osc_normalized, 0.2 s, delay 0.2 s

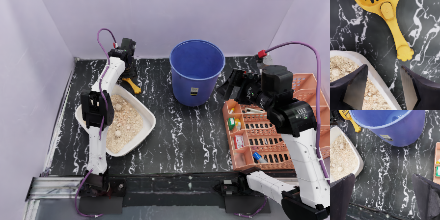R 251 -194 375, 82 31 -48, 13 -92 -38, 86. L 515 229 121, 47 20 -86, 28 -96 -7, 47. Camera -182 27 972, 51 1 -86, 0 -100 -1

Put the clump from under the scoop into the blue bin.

[0.000, 0.000, 0.000, 0.000, 0.000, 0.000, -1.00, -0.146, 0.047, -0.017, 0.023, 0.088, -0.317, -0.11]
